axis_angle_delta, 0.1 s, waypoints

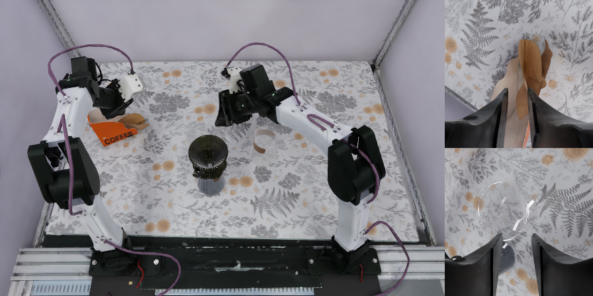R 391 26 151, 36 67 -65, 56 -71 -42, 36. L 441 344 149, 48 -36 -80, -84 -45 -30, 22. Camera -160 11 953, 49 2 -87, 0 -100 -2

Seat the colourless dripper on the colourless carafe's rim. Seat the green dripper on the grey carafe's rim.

right position: 0.5 1.3 -4.6; rotation: -0.49 0.46 0.74 0.7; gripper: 3.7
left rotation: -0.94 0.27 0.19 0.8; gripper: 2.1
